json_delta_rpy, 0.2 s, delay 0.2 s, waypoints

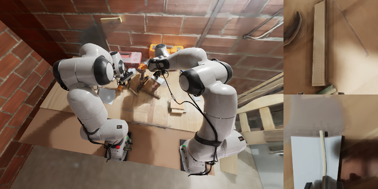R 615 18 71, 0 0 -100, -84 54 0, 30. L 492 309 67, -11 -14 -98, -79 61 0, 41. Camera -99 20 929, 49 13 -86, 14 -99 -7

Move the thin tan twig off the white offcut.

{"right": {"position": {"x": -2.8, "y": -15.6, "z": -30.0}, "rotation": {"roll": 0.4, "pitch": -0.1, "yaw": 0.1}}, "left": {"position": {"x": 1.0, "y": 0.1, "z": -0.2}, "rotation": {"roll": -0.2, "pitch": 0.0, "yaw": -0.1}, "grip": 0.44}}
